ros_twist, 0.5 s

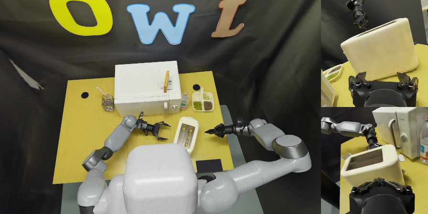R 353 -343 163, 12 84 -53, 89 -32 -31, 0. L 399 -118 55, -24 -93 -30, -88 33 -35, 88. Camera 1 -41 1356, 42 -2 -91, -7 -100 -1

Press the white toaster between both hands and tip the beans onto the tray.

right_twist: {linear: {x: -0.055, y: -0.004, z: -0.036}, angular: {x: 0.16, y: 0.17, z: -0.30}}
right_gripper: {position: 0.000}
left_twist: {linear: {x: 0.000, y: 0.000, z: 0.000}, angular: {x: 0.00, y: 0.00, z: 0.00}}
left_gripper: {position: 0.088}
